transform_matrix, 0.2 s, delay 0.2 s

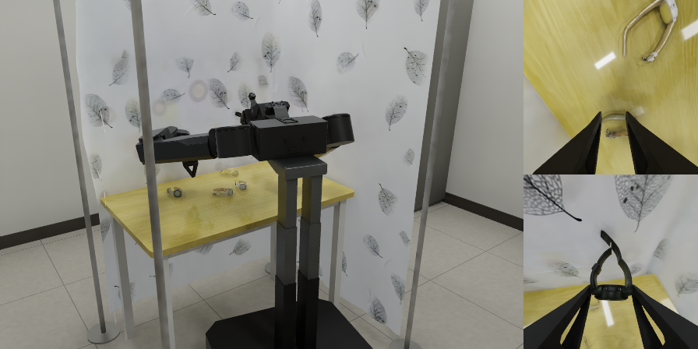R 718 -75 278, 88 8 -48, 8 -100 -1, 57. L 600 241 87, 0 -15 -99, -99 14 -2, 35. Base. Camera -1331 666 794, 87 -34 -34, -37 -93 0
right matrix: 0.474 0.083 0.876 0.718 0.035 -0.997 0.076 -0.075 0.880 -0.005 -0.476 0.278; gripper: 0.057
left matrix: -0.139 -0.990 0.000 0.600 -0.979 0.138 -0.152 0.241 0.151 -0.021 -0.988 0.087; gripper: 0.035
base: 0.000 0.000 0.000

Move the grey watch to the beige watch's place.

right matrix: 0.475 0.084 0.876 0.718 0.036 -0.996 0.076 -0.075 0.879 -0.004 -0.476 0.278; gripper: 0.037
left matrix: -0.191 -0.982 0.001 0.582 -0.979 0.191 -0.075 0.284 0.073 -0.015 -0.997 0.085; gripper: 0.036
